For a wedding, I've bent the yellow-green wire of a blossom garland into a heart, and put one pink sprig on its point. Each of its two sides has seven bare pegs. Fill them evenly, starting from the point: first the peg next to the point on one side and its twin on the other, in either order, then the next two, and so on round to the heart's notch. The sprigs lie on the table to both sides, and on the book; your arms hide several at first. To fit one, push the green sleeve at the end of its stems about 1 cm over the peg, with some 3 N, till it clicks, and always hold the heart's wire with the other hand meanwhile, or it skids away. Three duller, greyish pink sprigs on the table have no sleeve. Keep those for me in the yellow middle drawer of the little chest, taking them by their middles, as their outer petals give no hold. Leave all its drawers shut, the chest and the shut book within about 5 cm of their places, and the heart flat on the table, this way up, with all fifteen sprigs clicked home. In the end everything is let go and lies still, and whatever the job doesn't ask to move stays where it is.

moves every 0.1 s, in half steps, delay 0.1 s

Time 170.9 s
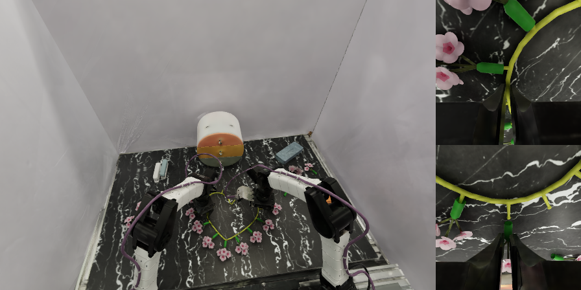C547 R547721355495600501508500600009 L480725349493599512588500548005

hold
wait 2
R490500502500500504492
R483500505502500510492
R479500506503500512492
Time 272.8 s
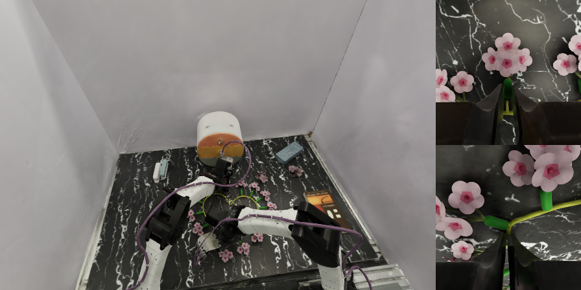C547 R505724323482598503452488587005 L499721386518577561596500471009

L496492500
L496492500
L496492500
L496492500
L496492500
L497492499
L498492501
L499490503
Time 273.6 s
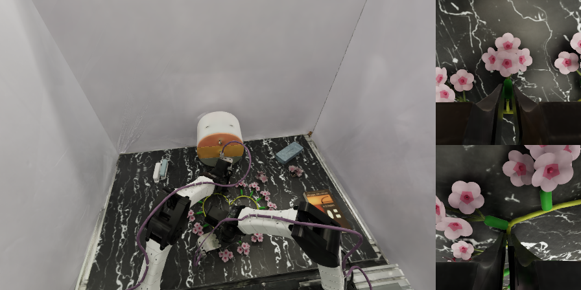C547 R505724323482598503452488587005 L499721385517577561596501472009

L500490504
L501490504
L503490503
L503490503
L501490504
L503484512506500498492
L505478517509500496492
L506480515507500497492
L506480510505500496492
L505484507
L503486503501500497492
L503486503
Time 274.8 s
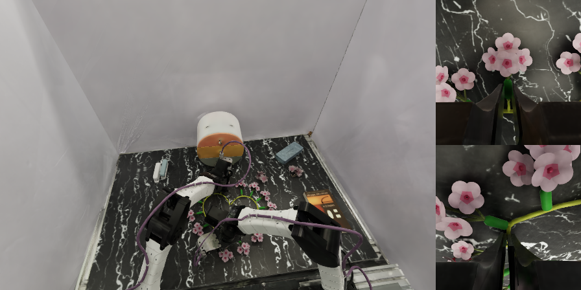C547 R505724323482598503452488587005 L499721385516578561596501473009

L503488503
L503488503
L504488505
L504488505
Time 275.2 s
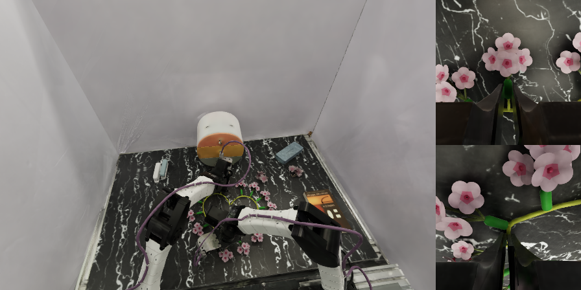C547 R505724323482598503452488587005 L498721385516578561596501473009

L504490505
L503492503
L503494501
hold
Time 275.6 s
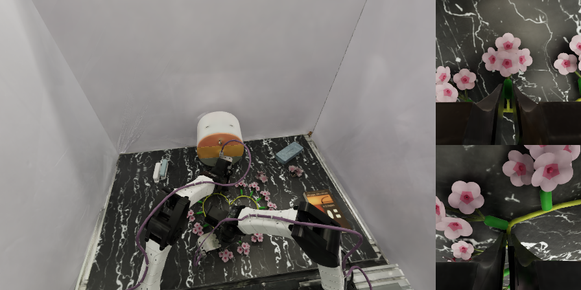C547 R505724323482598503452488587005 L499720386517577561596501473009

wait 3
L499506492496500500492
L497510486492500501492
L497514482489500500492
L498514479489500500492
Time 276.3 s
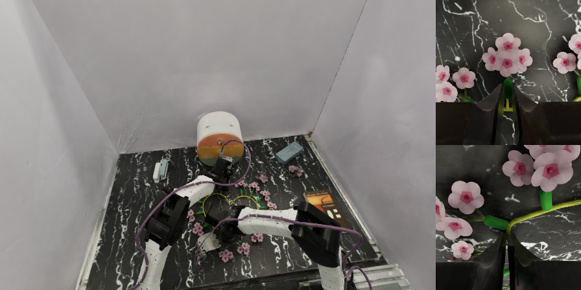C547 R505724323482598503452488587005 L499720385517578560596500473009

L498514479489500500492
L497516475487500501492
L496518474486500501492
L495518472486500501492
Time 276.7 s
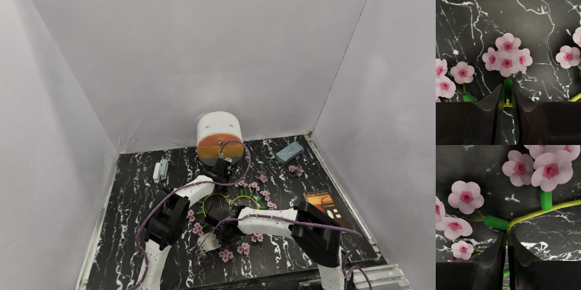C547 R505724323482598503452488587005 L498721384516580558597500474009

R511514517508506493497 L493528449475502503492
R521526537516512487497 L488540421462506508492
R523520564530518488497 L478554384447508512492
R524514587541524488497 L468570354432510518492
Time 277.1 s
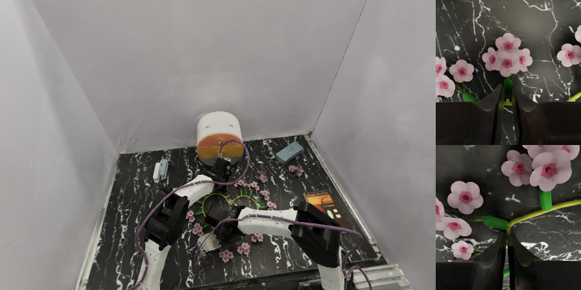C547 R505724322483598504452488587005 L497720383515581556597499475009

R524510594543524489497 L468578345430510519492
R524506603546528490497 L469586336426512519492
R523506601544526491496 L475586344432512518492
R522506599542526492496 L476588346432512518492
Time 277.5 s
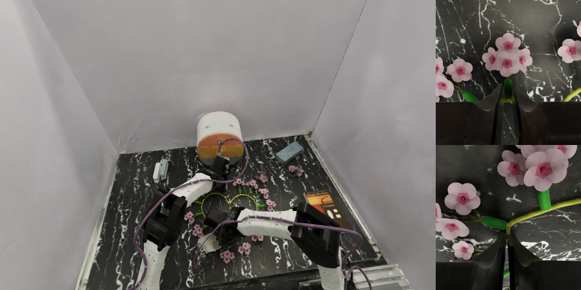C547 R506724323484599506452487587005 L495719381514583554597499476009

R518510579532520494496 L482580374444512516492
R517516558521516494496 L489572403458510513492
R515520543514512492497 L496562424467510509492
R514522529508508493496 L500554446477508507492
R512522519502506495496 L504546462485508506492
R509520507498504494496 L506536478493506503492
R507516502495502498496 L507534486495506504492
R503510497493500498496 L509530496501506502492
R499504498494500500496 L511528500501506504492
R496496495493500503496 L510528503503504503492
R495496498493500505496 L509528501503504503492
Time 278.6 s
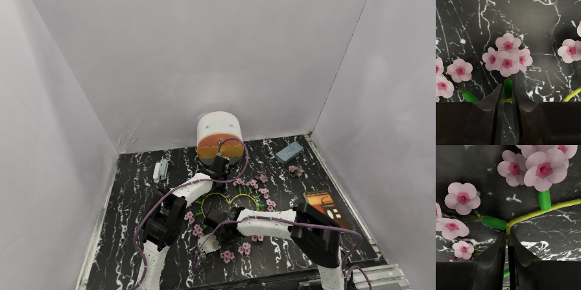C547 R506724323484599506451487586005 L496718381515583554597498476009

R493496498493500505496 L509528501
R493496498493500505496 L509528501
R493496498495500504497 L507530502
R495496498495502504497 L506530500
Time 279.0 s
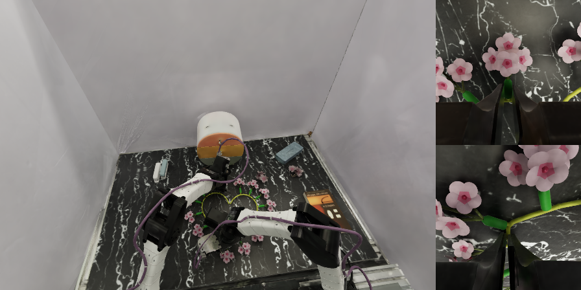C547 R506724323484599506451487586005 L496718382515582555597498476009

R495496498495502504497 L506530500
R495496498495502504497 L504530500
R495496498495502504497 L502526499
R494496496495502504497 L499524498
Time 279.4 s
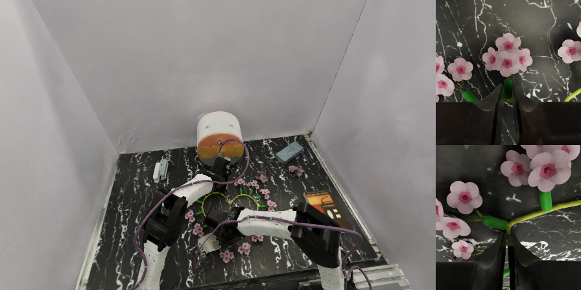C547 R506724323484599506451487586005 L497719382516581556597499475009

R494498496495500504497 L499522498
R494498496495500504497 L499520496
R494498496495500504497 L497516497
R494498496494500502497 L496510495
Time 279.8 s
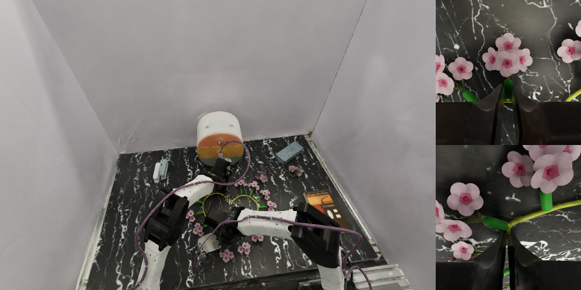C547 R506724323484599506451487586005 L497721382515581556597500474009

R494498496494500502497 L496506495
R494498496495500504497 L496504495
R494498496495500504497 L496504495
R494498496494500502497 L496504495
R494498496494500502497 L496504495
R494498496494500502497 L496504495
R494498496494500502497 L496504495
R494498496494500502497 L496504495
R494498496494500502497 L496504495
R494498496495500504497 L496504495
R494498496495500504497 L497502497
R497494497494500502519 L498502494496500501514
R499490498494500502519 L498502494496500501514
R497482499495500504516 L497498493496500501512
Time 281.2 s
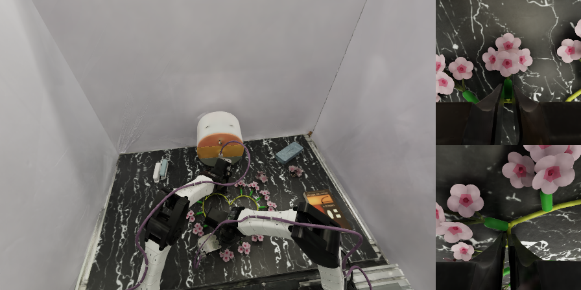C547 R506724322485599505451488586013 L497722382515582556597500474015

R491472506496502506500 L499490496
R486454508500502511500 L503470501505500496500
R482438509502502516500 L505450507509500494500
R479404517511504528500 L500416511520500490522
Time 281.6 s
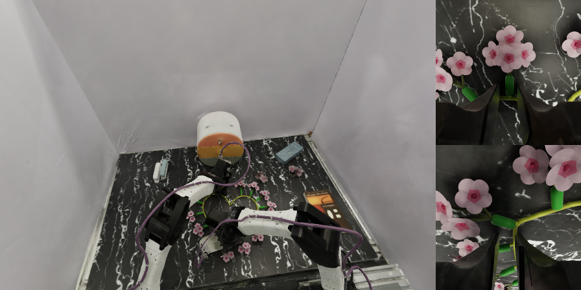C547 R508724321487599502451492587021 L496723380514583553597501474022

R470370527519508542500 L496380517531498486522
R494356545527524552500 L465366520550492485516
R520360561529540557500 L444354533570486481500
R532376608530558565479 L446368554577484482500
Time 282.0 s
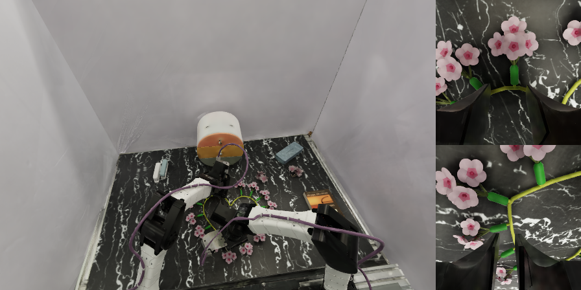C547 R512714322479598507455484588022 L493719376514581557597501475044

R522384653533570573479 L456382578577484482500
R501386691534574586488 L487392598572486482500
R487384705534572592500 L507400594567488484500
R476374705533564599500 L540376594577488482500
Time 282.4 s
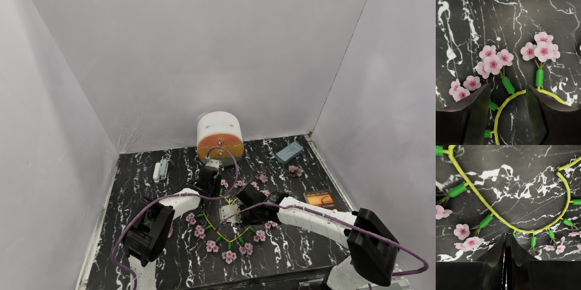C547 R524705340464590525493470595000 L485712381512564576598503481044

R469358708534560603500 L562364596587484481500
R462344709534554607500 L568374589581486481500
R460338709532548608500 L567388581572488482500
R457324706530542609500 L543396586556490484500
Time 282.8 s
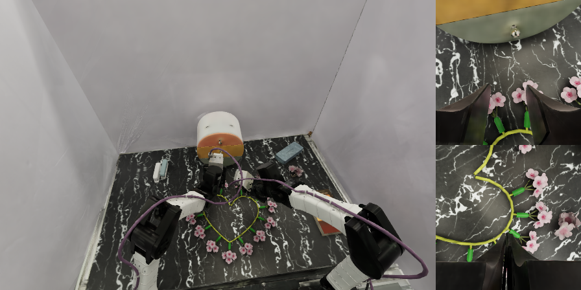C547 R528699365447572546537471588000 L492704392511538592599504487044

R456304705533536610500 L524388598550490485500
R455302684535528600500 L511394599539492484500
R455308662536520591500 L505410593530496488500
R448332630535512572500 L494432578522496491500
